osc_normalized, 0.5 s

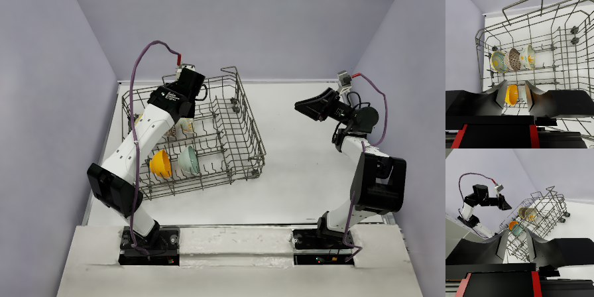R 361 -204 317, 44 88 19, 74 -24 -63, 42. L 376 197 284, 71 24 -66, 11 -96 -24, 42. Camera -172 46 966, 50 0 -87, -1 -100 0

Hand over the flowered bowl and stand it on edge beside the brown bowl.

[0.000, 0.000, 0.000, 0.000, 0.000, 0.000, -0.05, -0.292, 0.105, -0.001, -0.168, 0.021, 0.067, -0.02]
